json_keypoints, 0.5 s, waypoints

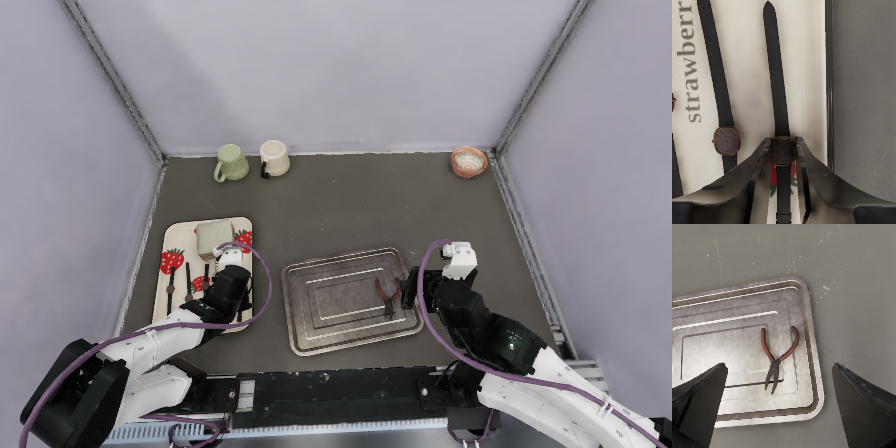R 198 -208 197, 89 14 -44, 6 -98 -18, 85. L 243 233 24, 70 6 -72, 8 -100 -1, 19. Camera -105 -2 918, 53 -2 -85, -2 -100 1
{"right": {"points": [91.7, -224.6, 250.3, 194.7, -156.1, 207.0, 201.4, -259.3, 187.5]}, "left": {"points": [159.9, 225.9, 109.5, 245.0, 214.1, 23.4, 241.8, 252.8, 23.7]}}

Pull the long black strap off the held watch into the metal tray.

{"right": {"points": [164.6, -172.9, 268.8, 243.2, -133.7, 182.3, 241.9, -189.4, 174.2]}, "left": {"points": [163.3, 187.7, 207.0, 246.6, 178.0, 120.6, 246.6, 198.0, 120.8]}}
